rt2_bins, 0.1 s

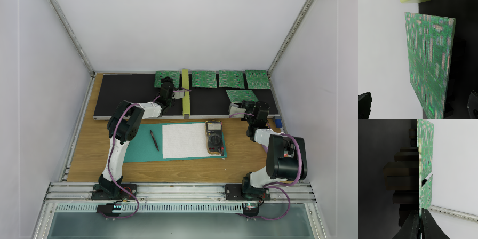R 418 -327 135, 93 4 -37, 37 0 93, 2. L 564 74 98, 94 -2 -35, -35 2 -94, 86. Camera -164 7 950, 51 0 -86, 0 -100 0

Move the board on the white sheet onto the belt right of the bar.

0 128 128 123 128 130 128 255 129 128 129 128 128 128 8
